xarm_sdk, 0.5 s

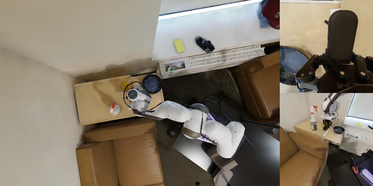R 715 142 60, 0 1 -100, 71 71 1, 62. Camera 624 148 1579, 5 -4 -100, -81 -58 -2
arm.set_servo_cartesian([714.8, 141.7, 59.9, 179.4, -0.3, 135.1])
arm.set_gripper_position(582)

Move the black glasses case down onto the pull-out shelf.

arm.set_servo_cartesian([717.9, 143.4, 58.8, 179.2, -0.4, 135.2])
arm.set_gripper_position(206)
